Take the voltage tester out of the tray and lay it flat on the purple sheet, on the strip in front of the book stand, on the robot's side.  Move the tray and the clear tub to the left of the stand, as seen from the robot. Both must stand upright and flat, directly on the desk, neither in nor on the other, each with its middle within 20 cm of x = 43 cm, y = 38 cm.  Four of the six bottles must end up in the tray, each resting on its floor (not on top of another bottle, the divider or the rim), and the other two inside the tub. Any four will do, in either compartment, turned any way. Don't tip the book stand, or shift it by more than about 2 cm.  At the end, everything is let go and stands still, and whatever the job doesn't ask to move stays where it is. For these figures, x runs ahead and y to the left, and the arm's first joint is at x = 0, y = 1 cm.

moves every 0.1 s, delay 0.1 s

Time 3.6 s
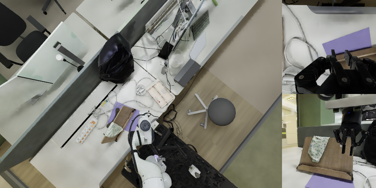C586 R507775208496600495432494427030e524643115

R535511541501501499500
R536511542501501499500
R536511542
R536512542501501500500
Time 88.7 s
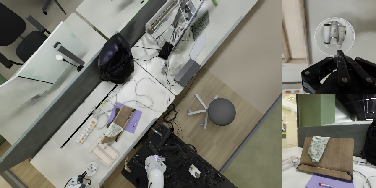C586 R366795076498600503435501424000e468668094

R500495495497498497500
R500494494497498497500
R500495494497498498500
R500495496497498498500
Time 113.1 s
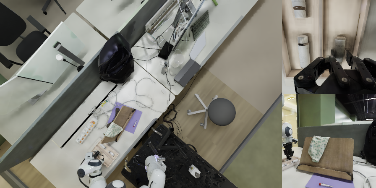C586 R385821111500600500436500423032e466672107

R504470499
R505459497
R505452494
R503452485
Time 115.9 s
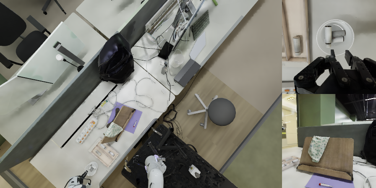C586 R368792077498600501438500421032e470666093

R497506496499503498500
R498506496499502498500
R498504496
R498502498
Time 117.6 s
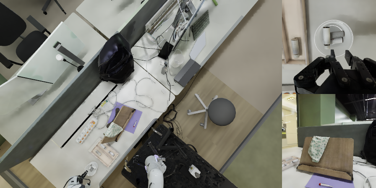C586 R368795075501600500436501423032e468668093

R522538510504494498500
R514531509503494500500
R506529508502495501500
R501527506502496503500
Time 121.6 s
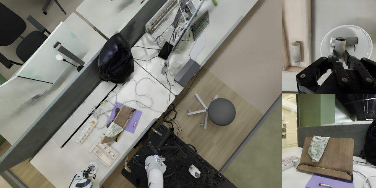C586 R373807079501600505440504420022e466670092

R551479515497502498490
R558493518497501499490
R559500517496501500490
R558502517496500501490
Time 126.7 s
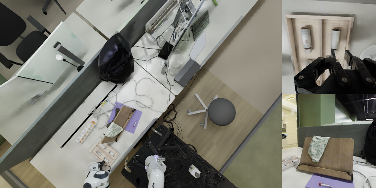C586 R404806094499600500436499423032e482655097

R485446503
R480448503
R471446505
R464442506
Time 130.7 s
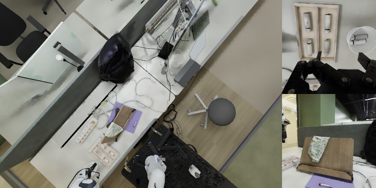C586 R391780098500600500436500423088e491650097

hold
hold
hold
hold
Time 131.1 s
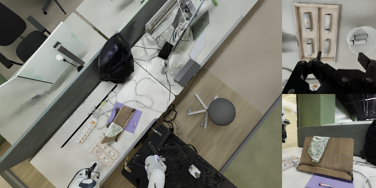C586 R391780098500600500436500423088e491650097

done
